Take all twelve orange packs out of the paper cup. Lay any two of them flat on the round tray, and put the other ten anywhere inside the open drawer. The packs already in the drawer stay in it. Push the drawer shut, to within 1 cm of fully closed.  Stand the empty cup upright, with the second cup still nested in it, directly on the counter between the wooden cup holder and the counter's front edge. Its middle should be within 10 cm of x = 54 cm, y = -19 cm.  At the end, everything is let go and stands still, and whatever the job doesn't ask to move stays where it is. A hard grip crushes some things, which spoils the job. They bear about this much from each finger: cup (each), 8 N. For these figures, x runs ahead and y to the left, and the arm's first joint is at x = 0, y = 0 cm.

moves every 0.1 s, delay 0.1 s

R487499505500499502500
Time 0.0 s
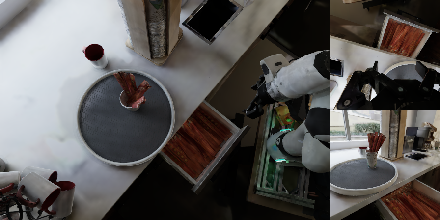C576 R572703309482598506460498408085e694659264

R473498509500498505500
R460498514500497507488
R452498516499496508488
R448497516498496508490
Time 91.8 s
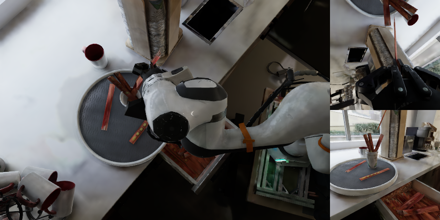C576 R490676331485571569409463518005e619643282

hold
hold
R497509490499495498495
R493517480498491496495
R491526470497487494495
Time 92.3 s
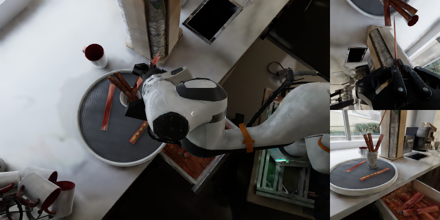C576 R489677329485572568408466516005e619643281

R489532466496484493495
R489531469496485494495
R491532470496483493495
R493534470496482491495
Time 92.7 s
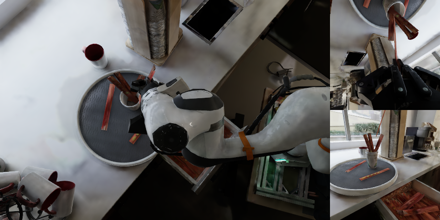C576 R487686319482576562404474504005e619643281

R495529475497484493495
R498532474497483492496
R500535473497482491496
R501528478498485492496
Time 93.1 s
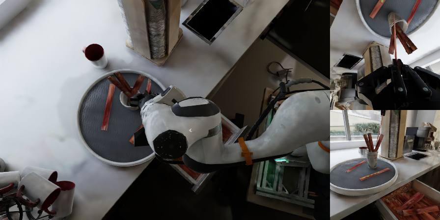C576 R486694312481580557402483491005e619643280

R504530478497484491496
R506533476497482490496
R505527482497485493496
R508530482498484492496
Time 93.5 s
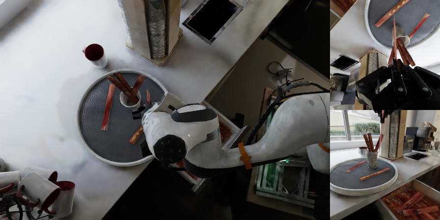C576 R487703305482584551403493476005e619643280

R510533480498482490496
R515537478497480488496
R517540478497479487496
R520540480497478486496
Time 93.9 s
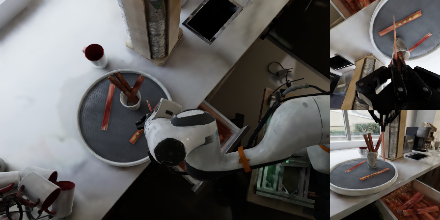C576 R490714299485588545410506457005e619643280

R522540481497478486496
R524540483498478486496
R525540484498478486496
R526540485498478486496
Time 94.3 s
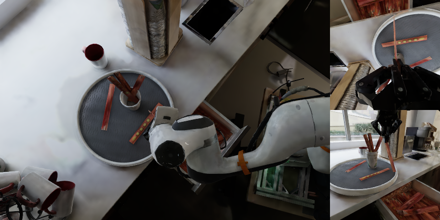C576 R495724295490591541421518441005e619643279

R527539486498478486496
R528539488498478486496
R529539488498478486496
R529540489498478485496
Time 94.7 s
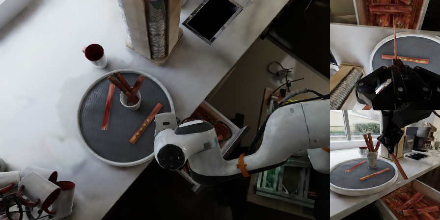C576 R504737291499593538443530424005e619643279

R529540489498478485496
R528540489499479485496
R527541489499479486496
R527541489499479485496
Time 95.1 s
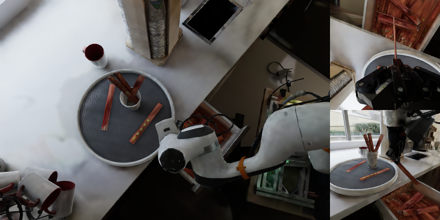C576 R512748288507592537466538414005e618643279

R527542489498479485496
R527542490498479485496
R527541490498479485496
R527541490498479485496
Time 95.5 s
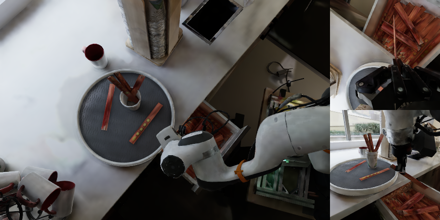C576 R520759286515591538489540409005e616644278

R527541490499479486496
R526541490499479486496
R526541491499478486496
R523543493500479487496
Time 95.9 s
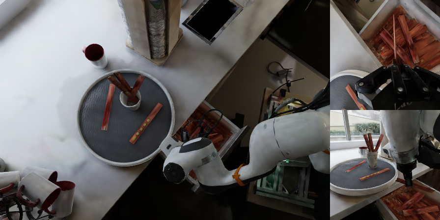C576 R529772282524589540518536409005e611646276

R520545495500480489496
R514538498501484492496
R508537501501489496496
R502534503502493499496
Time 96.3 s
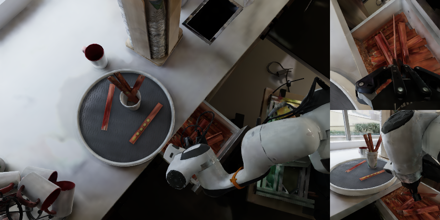C576 R535782279528586542535532412005e606649275

R500532504502495501496
R499529504502496502496
R498523504502497502496
R498519505502498503496
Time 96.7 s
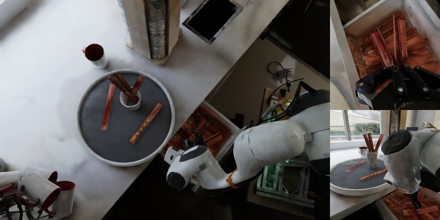C576 R536791279529586543539530413005e600652275

R497516505502499503496
R496514505503499504496
R496513505503500504496
R495513505503500504496
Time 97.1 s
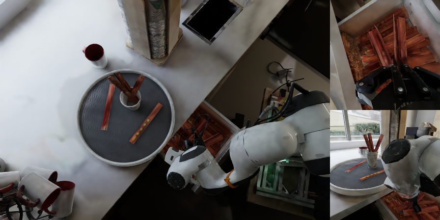C576 R537795279529586543540529413005e598653274

R495513505503500504496
R494512506503499504496
R494509505503499504496
R494507505503500504496
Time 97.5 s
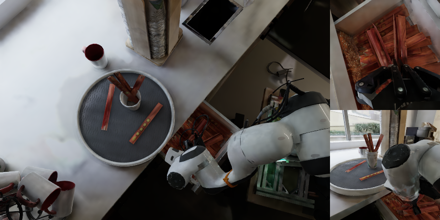C576 R537798279529585543541529413005e596655274

R494504505503500504496
R494503505503500505496
R494503505503500505496
R495503505503500504496
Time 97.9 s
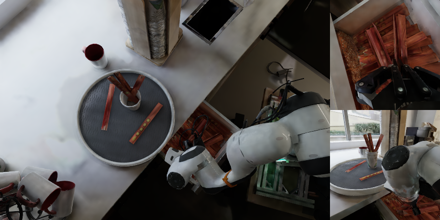C576 R536799279528586543540530414005e596655274

R497503503502500503496
R499502501
hold
hold
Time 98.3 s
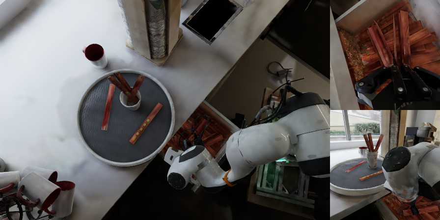C576 R535799280527585545539533414005e595655274

R502499500
R502499501
R502499501
R501499501
hold
R501498500
R501498500
R501498500500499500524
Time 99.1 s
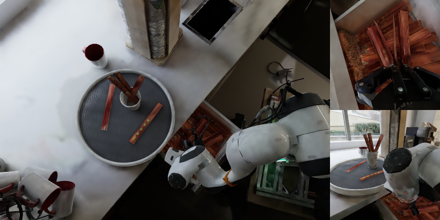C576 R535800280526585545539533414005e595655274

R500498500500499500524
R500498500500500500522
R500498500500500500512
hold
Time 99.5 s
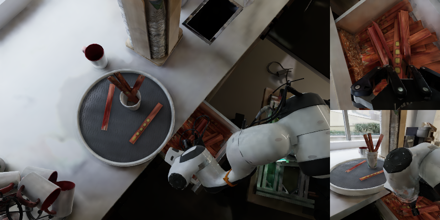C576 R535800280526585545539533414027e595655274

hold
hold
hold
hold
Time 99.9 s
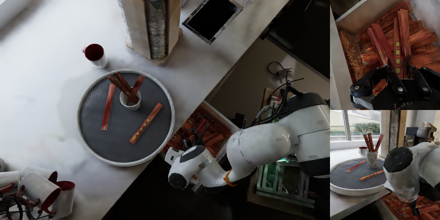C576 R535799280526586545539533414028e597654274

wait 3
R500486498
R499471497
R499448496
R499430494
R496422496499504502500
R492420499498508506500
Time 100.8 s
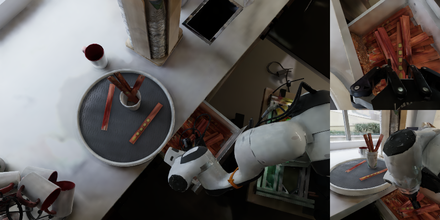C576 R534786280524585546539535415028e603650274

R488436505498513511500
R486452510498517514500
R484465514499520515500
R484473516499522516500
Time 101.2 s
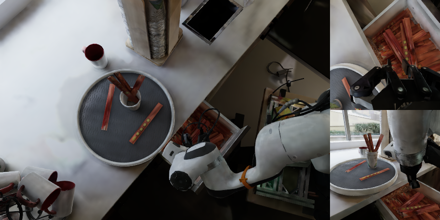C576 R528765283517588544522540411028e616644277

R482476515499522517500
R479476514499522519500
R477475514499522519506
R476474515499522520506
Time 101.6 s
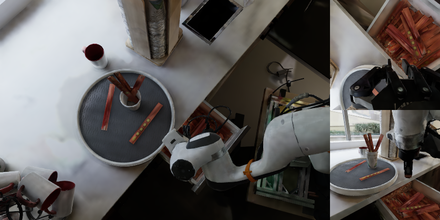C576 R523757288510591541495542409029e622642278

R475473517500521520505
R474472518500521520500
R473472519501521520500
R473472519501521520500
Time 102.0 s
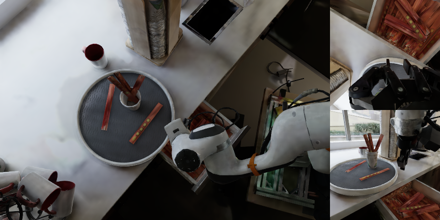C576 R517749293500592540468538413034e626641280

R473472520501520520500
R472472520501520520500
R472472520501520520500
R472471520501521520500
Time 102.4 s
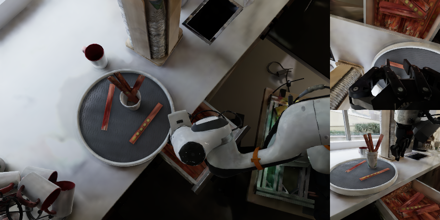C576 R511741297491590542447531421034e629641280

R472472520501521520507
R472472520501521520507
R472472521501521520506
R472472521501520520500
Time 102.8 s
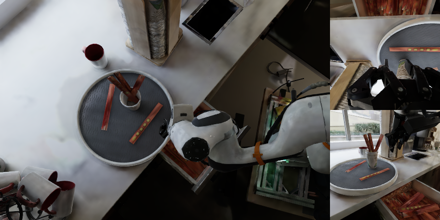C576 R504732304481587546424517437041e631640281

R471472521501520520508
R471472521501520520507
R471472521500520520507
R470472520500521519500
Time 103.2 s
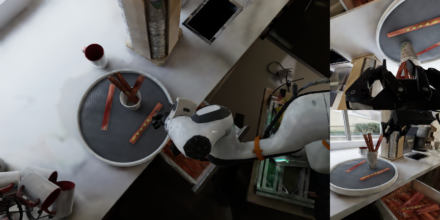C576 R499724309475582551413503452049e631640281

R470473520500521519500
R468474521501521519500
R468476521501520519500
R468478521501520518500
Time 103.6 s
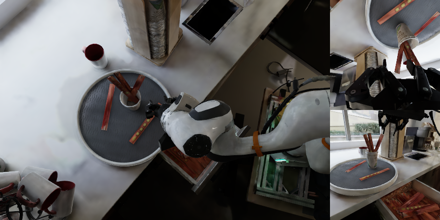C576 R493714314469576557406484470049e630640281

R472482518501518515500
R475486515501515512500
R481493510501511507500
R486498507501507503500
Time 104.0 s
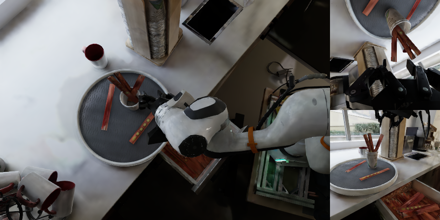C576 R486707319466570562407467486049e627641282

R489501505501505500500
R491502504501503499500
R491502504
R492503504
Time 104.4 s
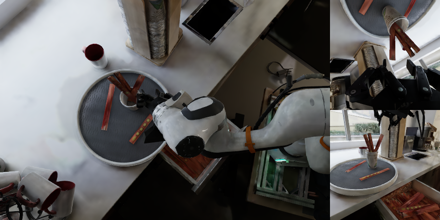C576 R486707319466570563407466487049e626641282

R492503503
R494502502
R496501501
hold
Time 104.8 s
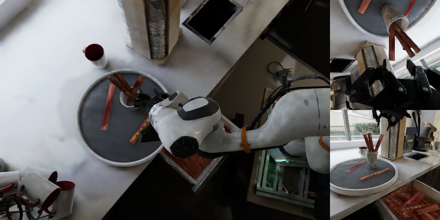C576 R483708320468570564406468489049e623642282

hold
R502499500
R503499500
R503499500
R503499500
R503499499
R503499499
R503499499
R503500500
R503500500
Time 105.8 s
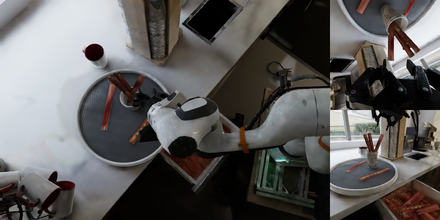C576 R483708320468570564406467489049e622642282

R503501500
R502501500
R502501500
hold
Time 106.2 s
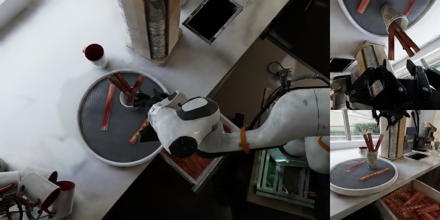C576 R484708320468570564406467489049e623642282

hold
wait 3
R495510505
R491520511499500500500
R486532518
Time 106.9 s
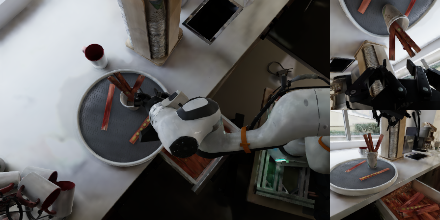C576 R484709321469570565406468489049e622642282

R480540522498500501500
R477542522497500502500
R475542523497500502500
R474541523
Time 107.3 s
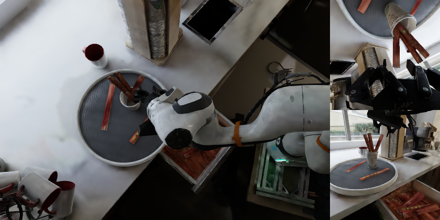C576 R482720327470571564405469490049e617644284

R476531518
R476525516
R476521516
R476519516
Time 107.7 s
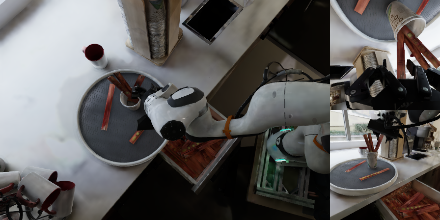C576 R479729333470572563405469490049e612646285

R477519517
R480514512
R482508507
R484504503499500502460
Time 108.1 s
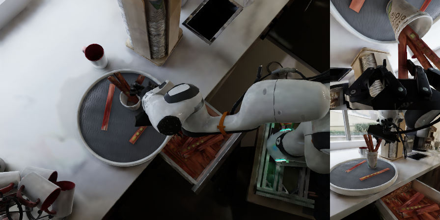C576 R477733336471572563405470490049e609647287

R485501502499499503460
R486501501499499502460
R487502501499500502464
R489503502500500502474
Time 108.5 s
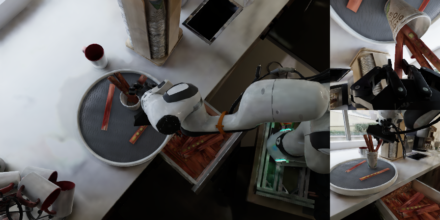C576 R475733336469572563406468490017e607648287

R492503501500500501483
R496505500500500500493
R498504499500500500495
R500504498500500500495
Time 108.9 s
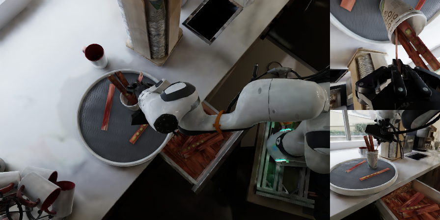C576 R473732337469571563406467490005e606649287

R501504498500500500495
R501504498
R501504498
R501504498
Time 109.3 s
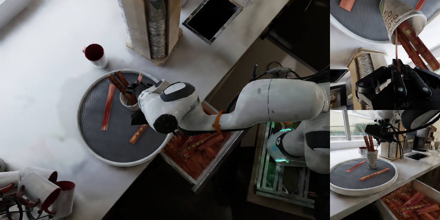C576 R473732337468571563406467490005e606649287

R501504498
R506490501
R510477503
R516455507
R523433510
